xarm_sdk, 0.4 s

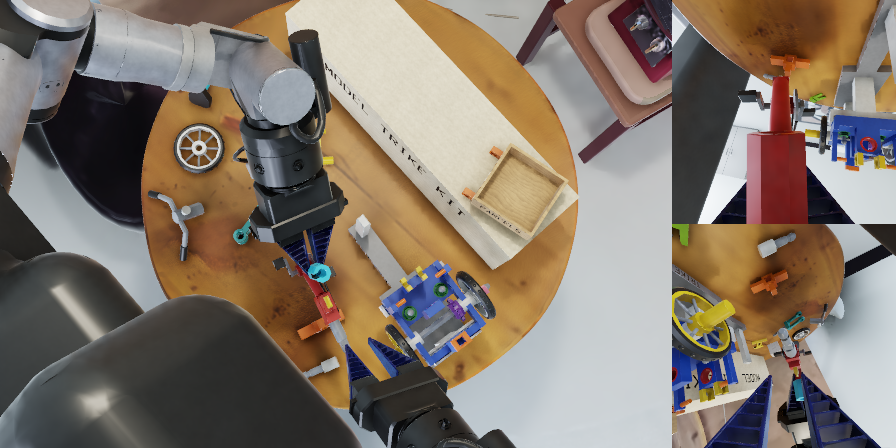R 202 -41 195, 6 72 -69, -85 40 34, 31. L 228 79 184, -33 -59 -74, 94 -28 -20, 13. Camera 166 -33 1312, 11 12 -99, 74 -67 0
right.set_servo_cartesian([202.3, -41.4, 194.9, 153.6, 39.5, -133.0])
right.set_gripper_position(258)
left.set_servo_cartesian([227.9, 79.0, 184.0, -164.8, 40.2, 83.5])
left.set_gripper_position(106)

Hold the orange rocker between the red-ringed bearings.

right.set_servo_cartesian([196.8, -31.1, 164.9, 161.9, 37.7, -124.4])
right.set_gripper_position(187)
left.set_servo_cartesian([271.4, 116.0, 175.1, -173.1, 41.4, 83.7])
left.set_gripper_position(0)
